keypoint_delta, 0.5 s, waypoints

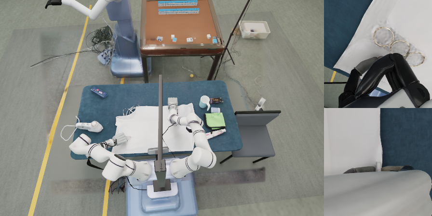R 54 1336 721, -39 92 4, 1 -4 100, 8, tips -13 99 111, -31 110 139, -28 70 86, -43 79 73, -62 80 69. L -339 1371 406, -2 98 -22, 83 13 53, 0, tips 13 99 104, 41 101 135, 33 78 77, 44 84 63, 57 82 49. Camera 1375, -1 88 47, 100 1 0

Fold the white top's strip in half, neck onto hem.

R508426449491496505490497488t500500500i500500500 L500500500500500500500500500t500500500i500499500l500500500
